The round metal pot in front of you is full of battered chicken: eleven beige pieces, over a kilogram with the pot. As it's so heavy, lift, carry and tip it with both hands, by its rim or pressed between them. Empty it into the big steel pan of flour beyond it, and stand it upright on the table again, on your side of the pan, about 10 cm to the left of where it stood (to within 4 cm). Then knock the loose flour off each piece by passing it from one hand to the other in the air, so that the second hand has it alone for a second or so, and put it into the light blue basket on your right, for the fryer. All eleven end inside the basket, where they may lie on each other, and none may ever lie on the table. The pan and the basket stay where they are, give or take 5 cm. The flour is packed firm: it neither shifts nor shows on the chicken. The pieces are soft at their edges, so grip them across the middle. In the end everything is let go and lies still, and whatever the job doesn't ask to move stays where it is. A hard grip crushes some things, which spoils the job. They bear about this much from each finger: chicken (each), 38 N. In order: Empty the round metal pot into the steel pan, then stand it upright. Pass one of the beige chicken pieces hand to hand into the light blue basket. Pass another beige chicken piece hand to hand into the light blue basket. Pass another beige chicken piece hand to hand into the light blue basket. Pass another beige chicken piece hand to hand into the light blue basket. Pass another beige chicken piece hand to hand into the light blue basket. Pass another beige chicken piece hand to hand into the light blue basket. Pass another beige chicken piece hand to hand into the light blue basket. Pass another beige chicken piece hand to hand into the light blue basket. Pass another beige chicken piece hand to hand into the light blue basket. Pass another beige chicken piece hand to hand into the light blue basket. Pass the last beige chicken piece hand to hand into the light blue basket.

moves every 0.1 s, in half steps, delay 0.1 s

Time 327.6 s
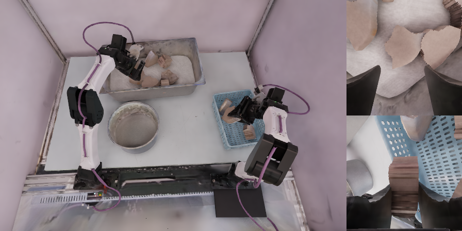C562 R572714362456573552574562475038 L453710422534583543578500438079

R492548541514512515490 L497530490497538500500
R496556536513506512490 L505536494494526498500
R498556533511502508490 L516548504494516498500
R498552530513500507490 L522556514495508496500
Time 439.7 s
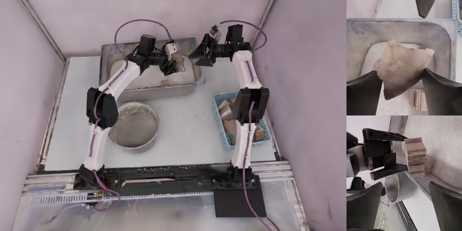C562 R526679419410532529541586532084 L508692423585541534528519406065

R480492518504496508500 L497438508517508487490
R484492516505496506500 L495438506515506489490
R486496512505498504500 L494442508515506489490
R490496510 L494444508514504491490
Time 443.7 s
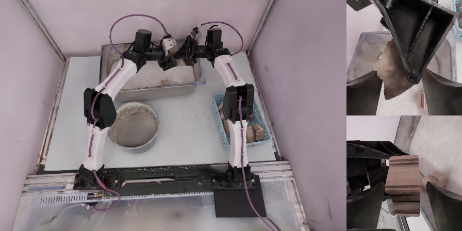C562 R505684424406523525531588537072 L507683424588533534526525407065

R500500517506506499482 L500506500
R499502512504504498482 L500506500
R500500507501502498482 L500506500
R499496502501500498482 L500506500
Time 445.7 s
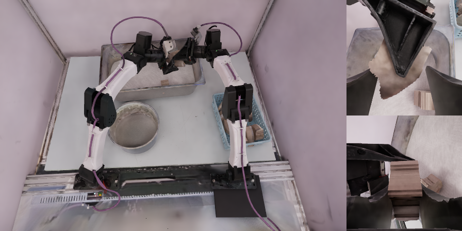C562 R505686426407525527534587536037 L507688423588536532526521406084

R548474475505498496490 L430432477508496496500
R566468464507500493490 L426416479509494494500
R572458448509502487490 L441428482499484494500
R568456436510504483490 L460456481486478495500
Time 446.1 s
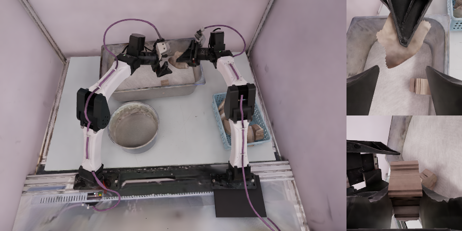C562 R513689424409528529537587532037 L497685420586537534529520406084

R561460433511504478490 L474486481474470496500
R560474434509504477490 L476506485465462497500
R562490438506506475490 L478508486460456498500
R568502440504508474490 L478502486460454498500
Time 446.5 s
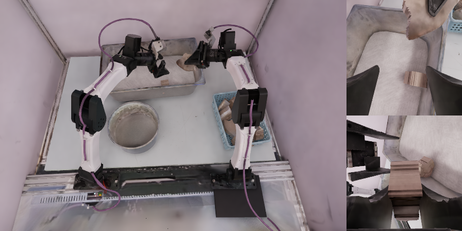C562 R520683416411534532544583534037 L495688418583541538538508408084

R570506440502510474490 L480496483460454498500
R570502440503508472490 L481496479460454498500
R569496439503508472490 L479500478457452498500
R567494438503508472490 L479504478457452498500
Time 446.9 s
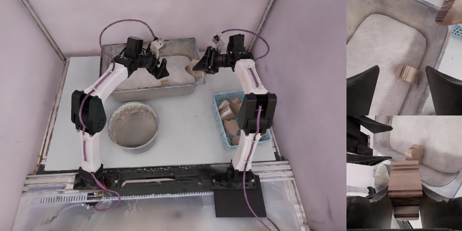C562 R530685409418543537555578531037 L493692417575549544555491417084

R567498435501508471490 L478506476456452500500
R567502435500508473490 L478506476457452498500
R567504435500506473490 L479504478457452498500
R567506435500506473490 L480502480458452500500
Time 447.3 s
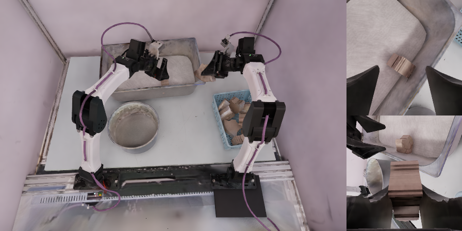C562 R540684401425552541565571528037 L491698413566560546570475433084

R568506433498506472490 L480502483458452500500
R568506433498506472490 L483502486458452500500
R566504432498506472490 L485512487458452500500
R566506432497506473490 L486528485454454502500
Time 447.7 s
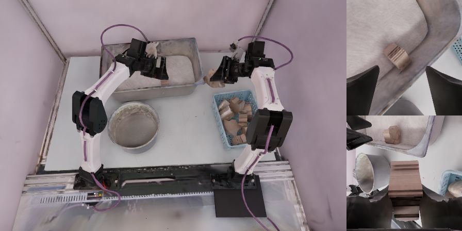C562 R550684393434560545574562525037 L488698411557568546581463454084

R566508432497506473490 L483538483452454502500
R566508432497506473490 L483538483452454502500
R566510432495506472490 L483530483456456503500
R565510431494506474490 L484522484460458504500
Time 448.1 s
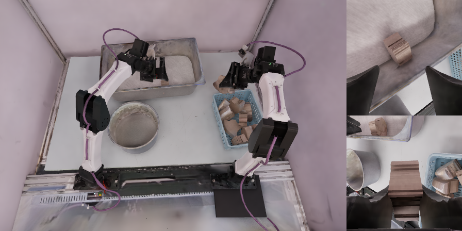C562 R560684385444567549582554521037 L487704408549577540587456478084

R564510432494506474490 L485512489473468503500
R565512431494506474490 L487506493483478503500
R564510432494506474490 L490500497490486503500
R560510434493504475490 L492498501495490504500
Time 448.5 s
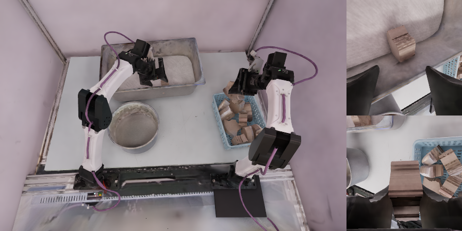C562 R570685377455573552588544516037 L486706407545582535589454495084

R545508448494502481490 L492498501496492505500
R537510452493500483490 L493496503499494504500
R530512458493500485490 L494498505499494504500
R528512458492500487490 L495498504
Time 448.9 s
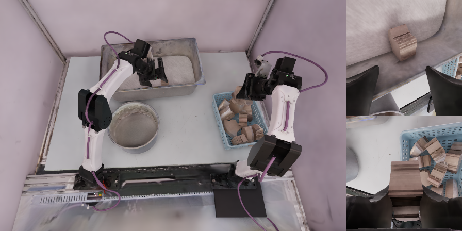C562 R577685371464577553593535512037 L485706406543583535589455498084

R525508462494500488490 L498500503
R519506467494500491490
R513506472493498493490
R512508474493498493490
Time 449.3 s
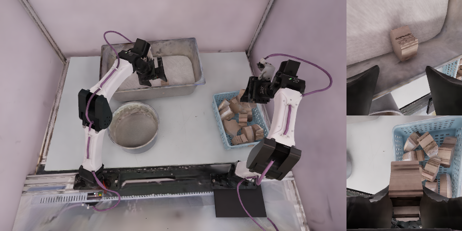C562 R581685368468578554594531510037 L485706407541584536590456500084

R512508474493498493490
R515506472495500494490
R515506472495500494490
R510504475494498495490
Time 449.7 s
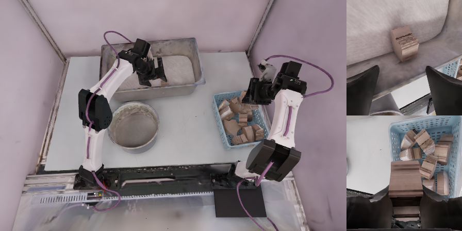C562 R582685367470579554595529510036 L485706407541584536590456500084

R504506481494498495490
R500506483494496498490
R499504484494496498490
R499504484494496498490
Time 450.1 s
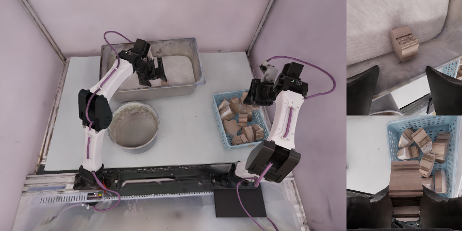C562 R584685366472579554596528509036 L485706407541584536590456500084

R499504484494498498490
R499504487
R500502490
R499500494
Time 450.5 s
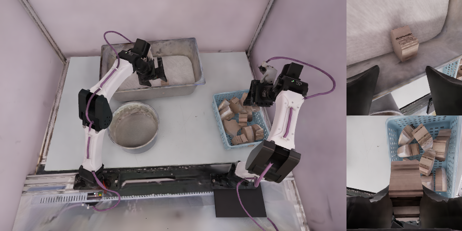C562 R583686364472581552596527510036 L485706407541584536590456500084

hold
hold
hold
hold
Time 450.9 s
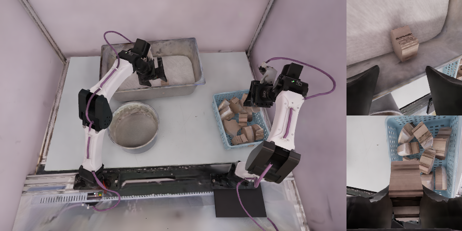C562 R583686364472581551596527510036 L485706407541584536590456500084

R494514501502504511490 L507514507505498506500
R486528499501510523490 L511528515512496511500
R477548501501518536490 L518548526516494516500
R470552508504524545490 L518564533516492519500
R466552517508526550490 L516574539511492515500
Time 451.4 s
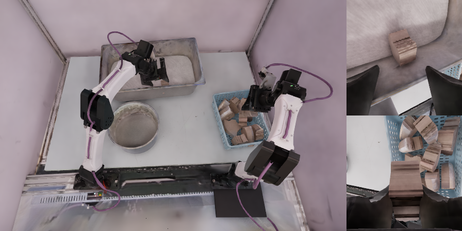C562 R582693360468581549594535504036 L488708408539583539591459497084

R464546523511528553490 L511576543507492510500
R464544526513528554490 L506566539504492505500
R466542527516528553490 L508550537505494504500
R472542529514524545490 L505522531506494502500
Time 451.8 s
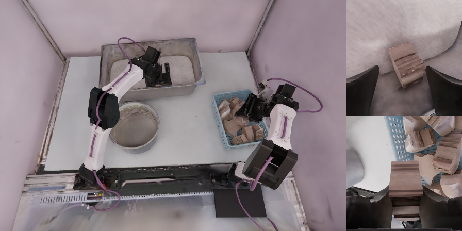C562 R577704359458574553583555490036 L491721412534585540593464497084

R479544529516518536490 L503500527507494500500
R487544532515510523490 L500494520507496500500
R495552531517506514490 L499496512504496501500
R499556529515502511490 L497496510504496501500
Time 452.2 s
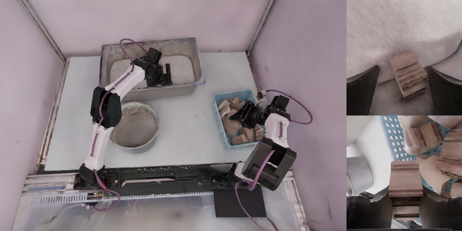C562 R574714359453566558573566483036 L492723414534585541593464498084

R501560526511502508490 L497494510504496501500
R501544523510500507490 L497494510
R501526523511500505490 L500496507
R501508523511500505519 L499496504503498500491
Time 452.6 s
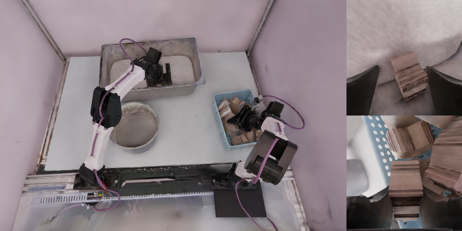C562 R574724360452565559572568484036 L491723415533584543593465498084

R500502517508500506519 L499500502501498498491
R496502512504500508516 L498502499500500500482
R494502508503500510500 L498502496498500499482
R494504505500500510500 L497504493497500500482
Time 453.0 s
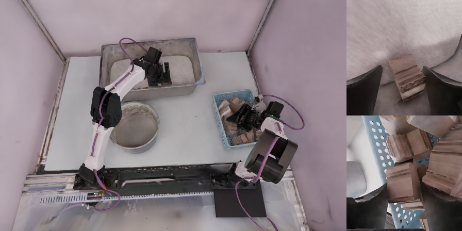C562 R575724361453563562573567486054 L492722416533583545593464498068

R494504505500500510500 L495506494496500502482
R495504504500500507500 L494506491496500502482
R498504503 L493508490495502504482
L493508490495502504482
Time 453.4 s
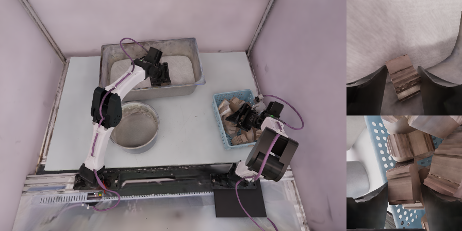C562 R574724362451561562570570487054 L493722416534582545593463498053

L493508490495502504491
L493508490495502504491
R511500495 L491494489495502504491
R522498494 L489478487
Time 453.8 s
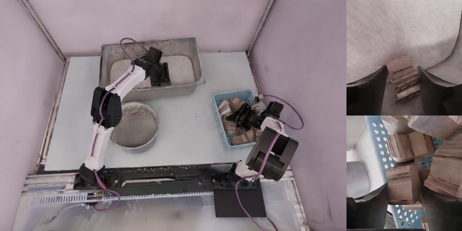C562 R574724362450561562570571487054 L493721416534582545593463498052

R539488484 L486450482
R553476471 L485422479
R546478474497498493500 L487424483500502500482
R534456470498494496500 L497420488500500493482
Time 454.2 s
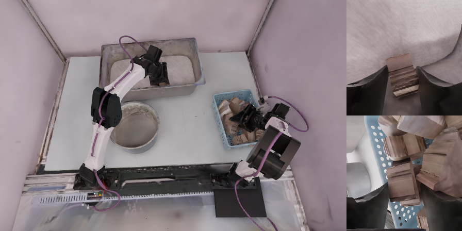C562 R579722361451560564568572485054 L491719414531585543594466499046

R518434468498492496500 L501422496502498487482
R514428471500492497500 L504418498503498485482
R500412483504492498500 L512420501501496478491
R481402489506492499500 L518424506500494473491
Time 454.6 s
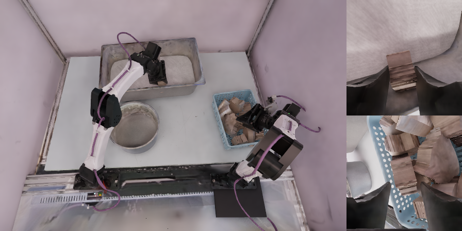C562 R585716358453561563569570484054 L490715413530586541594467501041

R476412495504492501500 L520432507501494471491
R460422511511490498530 L525436510501494468490
R442438522514488501530 L527440514500492466490
R428448535519488501522 L530436517498490462490
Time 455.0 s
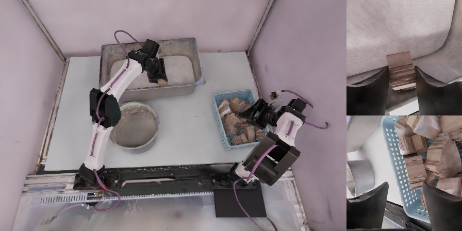C562 R583707358453561564571569487072 L490711413534585540592461504041

R430448546524490498500 L535430520498490459490
R435454549526494499500 L536428521499490457490
R437456553527494497500 L536436526499490457490
R443458555527496497500 L531448525498488459490
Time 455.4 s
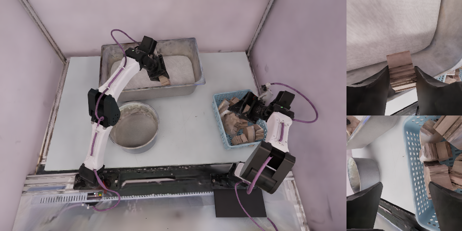C562 R572702364448555565572569498084 L493706413542582538587451510041

R445458559529498494500 L529448531499488460490
R448458559529500494500 L531446535500488458490
R450458560530500492500 L531446535502488460490
R450454563531500491500 L533444536503488458490
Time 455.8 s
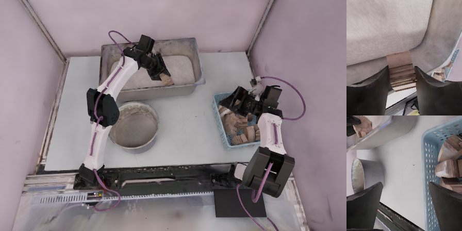C562 R561698371444548568572569510084 L495703414550579536579441519041

R452452564531500491500 L533444536503490458490
R450454563533500492500 L531446535500490458490
R452456564533502492500 L530444534500490458490
R450460565530502492500 L530446534500490458490
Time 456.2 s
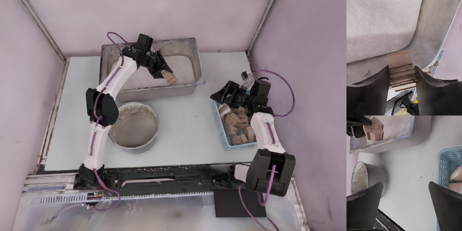C562 R553694378443541571573566521084 L497701416556574537571434525041

R450462565530502492500 L530446534500490458490
R450460565530502492500 L528448533500490458490
R451450568535502493500 L527446531500490458490
R450440573537502492500 L527442531503490458490
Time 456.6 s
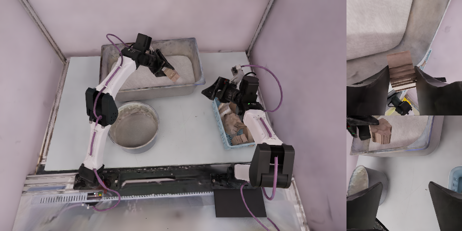C562 R543694384441537572573562529084 L499698418562569537561427532041

R449430574539500494500 L527434531503490458490
R447422577542500493500 L527426531506490457490
R447420577544500494500 L525414530507490456490
R446422575542500496500 L523414529507490456490
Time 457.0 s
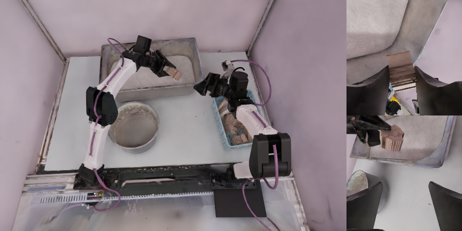C562 R534692391439531573573557537084 L502699419567564537550424540041

R446424572542500496500 L520410527507492456490
R463430558535502496500 L517406524512494462490
R465428551535502496500 L515400523514496463490
R471430548535504496500 L513402519515496466490
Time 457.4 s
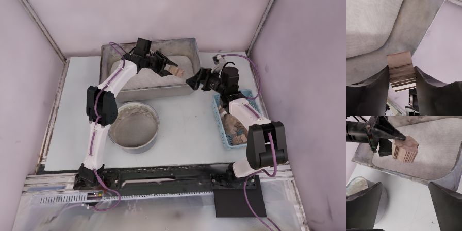C562 R526689399436524573572552546084 L505699422572558539538421547041

R468432548534502495500 L513404517515496466490
R472440542530502497500 L509408514515498469490
R478442538528502495500 L508406513515498472490
R483442534527504497500 L508396513520500472490
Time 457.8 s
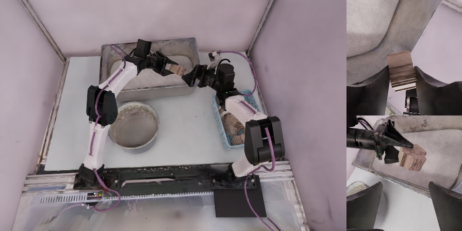C562 R522687402436520574572549549084 L506699423574555539533420551041

R481440533527504497500 L506398512519500474490
R481442530527502497500 L505402511519500474490
R482442532525502496500 L504404508518500476490
R483444530524502498500 L504406508518500476490
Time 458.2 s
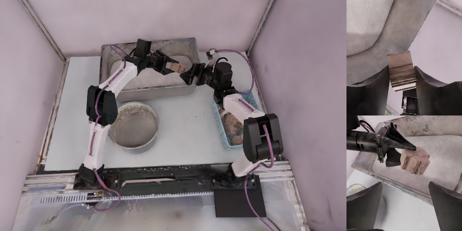C562 R520685404435518574572546552084 L506697424575552541528419552040

R485446528524504498500 L504402508519500477490
R489448522521504498500 L503402507521502478490
R492450519521504498500 L502402504522502479490
R494450518518504498500 L502404504521504481490
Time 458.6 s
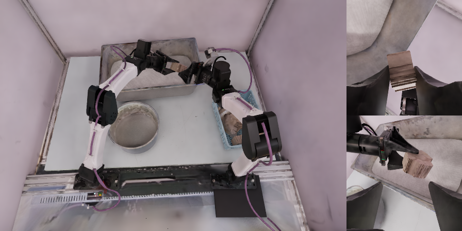C562 R518685406435517574572545553084 L507697424575551541526419553040

R494450518518504498500 L502404504521504481490
R494450518518504498500 L502406504522504484490
R497456515517504500500 L500422507519502487490
R499472509511502498500 L501450508516502492490
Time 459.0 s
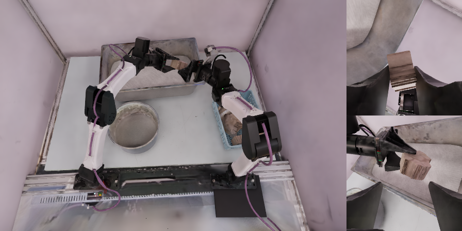C562 R518681407435513575572542555084 L507690424578545542522416550040

R500490503 L503478507508500496490
R502496501 L503502507
L502512504
L502514504
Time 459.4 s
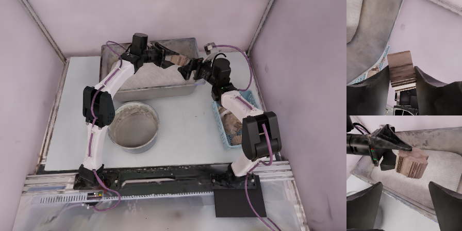C562 R518678408436511576573539556084 L507684425580540544519412544040

L502514504
L500516503
L500518503
L502522501
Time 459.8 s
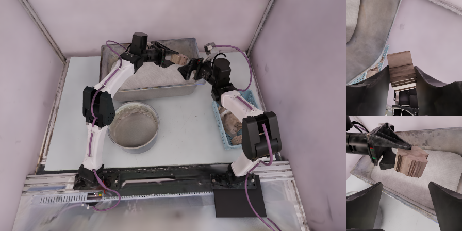C562 R518678408436511576573539556084 L507683425581539545519412543040

L500520503
L500520503
L500520503
R503506502491500506500 L500520503
R507510510481502509500 L500518503
R506514522475504511500 L500514500
R507524532468504514500 L500506500
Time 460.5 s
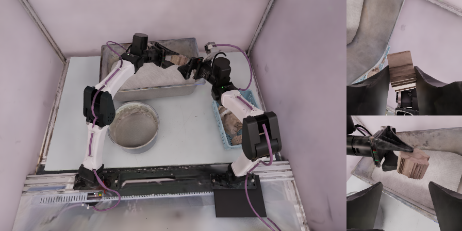C562 R517677409436511576573541555084 L507685425580540545519413545040

R494538543470504511500
R485548548474504508500
R471548553479502505500
R466540554485502504500 L501496498
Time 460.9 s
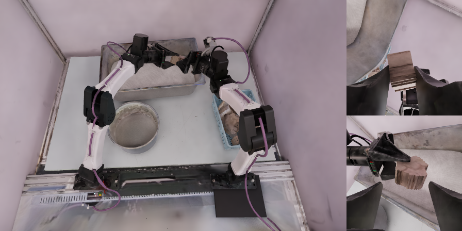C562 R515679417437516576572549550084 L507685425580541544519413546040

R466530544490502503500
R469524532493502503500 L501496498
R484520518493504503500
R496516512493504503500
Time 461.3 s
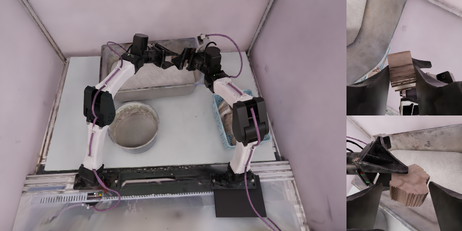C562 R510682422436516575571550550084 L507685425580541544519413546040

R503516507493504503491
R502516504493504503491
R502518504493504503482
R502516504493502503482
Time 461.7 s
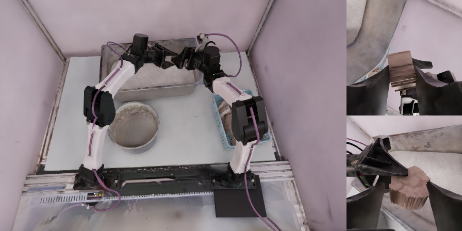C562 R510682423437517575571550549074 L507685425580541544519413546040

R500516503494502501482
R496510499496498502482
R495508496496496502482 L501496498
R495508496496496502482 L501496498
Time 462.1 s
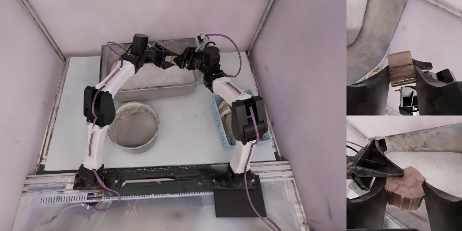C562 R511683424438517577573550547059 L507686425579542544520413546040

R495506496497498500491 L501494498
R495504496497498500491 L501494498
R497504498497498500491 L502494501504502498522
R497504498 L500494500504502498522
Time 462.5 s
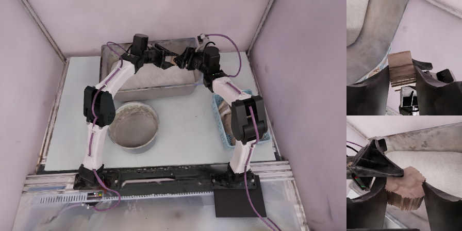C562 R511683424438518577572551547058 L507686425579542544520414546041

R497504498 L503494500504502498519
R500494500 L502498497
R500492500 L502498497
R500492500
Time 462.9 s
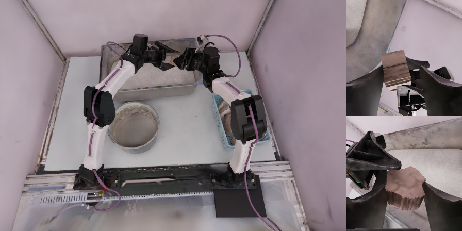C562 R510685424438519576572553546058 L507685426579541545519413545061

R500492500
R501492498 L493496493
R502494497 L484492488
R511490485 L465482477
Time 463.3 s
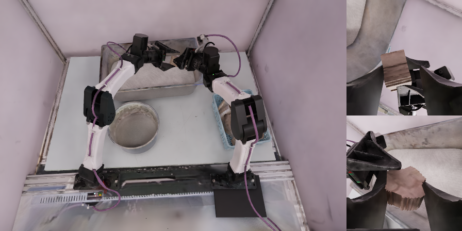C562 R510685423437520575572553546058 L507686425580540544519413545061

R522486476 L445468467
R543486464502504494490 L430456467
R564482452500508490490 L425450471
R581474450497510483490 L443466483
